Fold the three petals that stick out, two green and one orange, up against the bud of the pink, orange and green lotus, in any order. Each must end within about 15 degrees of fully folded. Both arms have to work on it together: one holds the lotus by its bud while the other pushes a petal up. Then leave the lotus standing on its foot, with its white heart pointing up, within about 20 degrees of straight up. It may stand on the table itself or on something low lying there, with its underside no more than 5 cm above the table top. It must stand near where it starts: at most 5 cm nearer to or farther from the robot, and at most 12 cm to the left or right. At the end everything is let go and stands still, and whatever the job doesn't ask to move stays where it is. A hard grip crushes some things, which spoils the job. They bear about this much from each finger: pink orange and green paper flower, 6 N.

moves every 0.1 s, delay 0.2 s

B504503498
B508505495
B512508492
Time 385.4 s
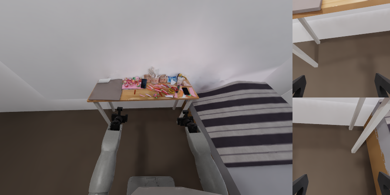C546 R587686359510563577599484500089e576653209 L439679364491558581599515500089e448653212 E500547

B515510491
B517511491
B517511491
B517511491
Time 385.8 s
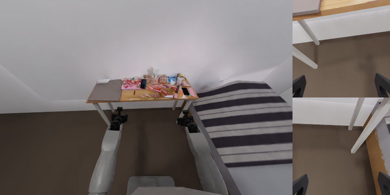C546 R589687359511563577599484498089e577654209 L441680365492558581599515499089e448654213 E500547

B517511490
B517511490
B517512490
B517512491
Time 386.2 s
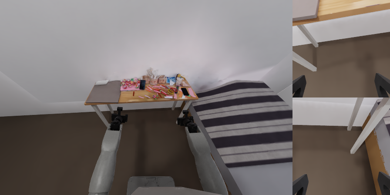C547 R589685357512563577599484498089e575652207 L440678365492558581599515498089e446652212 E500547

B517512491
B517511491
B517511491
B517511490
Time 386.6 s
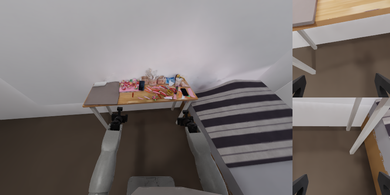C546 R588684363511563577599484499089e577651213 L440678368491558581599515500089e448651216 E500547

B517511490
B517511491
B516511491
B516511491
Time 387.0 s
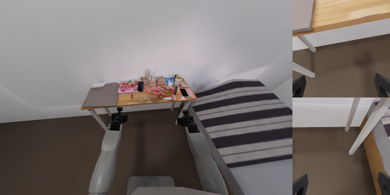C547 R589686359511563577599484499089e577653209 L441679365492558581599515499089e448653213 E500547

B516511490
B517512490
B517512490
B517512491
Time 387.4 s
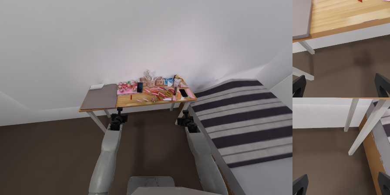C547 R592688360510563577599484500089e581655209 L443681364491558581599515500089e452655212 E500547

B517511491
B517511491
B517511491
B517511490
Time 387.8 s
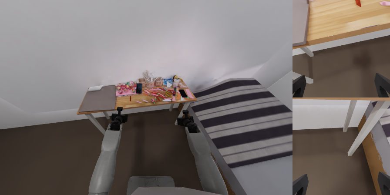C547 R589688357511563577599484499089e577655207 L440681363491558581599515500089e448654210 E500547

B517511490
B516512490
B516512491
B516512491
